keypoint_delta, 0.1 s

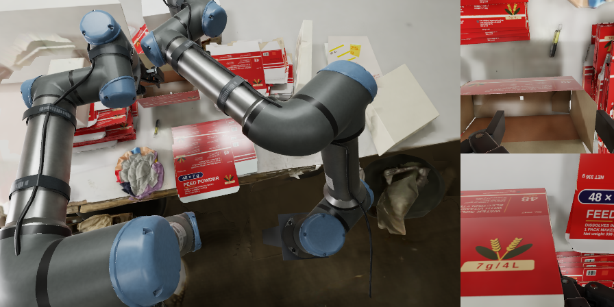R -129 780 567, 3 98 -18, 99 0 14, 3. L -284 723 473, -2 99 17, -99 0 -12, 87. Camera 979, 0 95 32, 100 0 0

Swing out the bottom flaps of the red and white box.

R501484491502502509493503507 L502493539498500506497499513
